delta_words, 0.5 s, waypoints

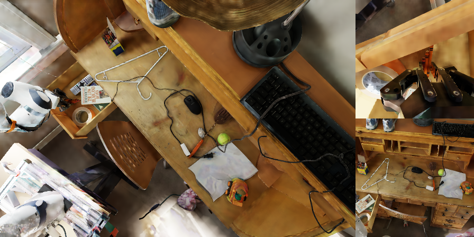R -638 1042 184, 14 99 2, -34 3 94, 20. Camera 1091, 0 100 8, 100 0 0

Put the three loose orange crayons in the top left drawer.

R left 9 down 24 away 2 tipaway 2 tipleft 1 close 19
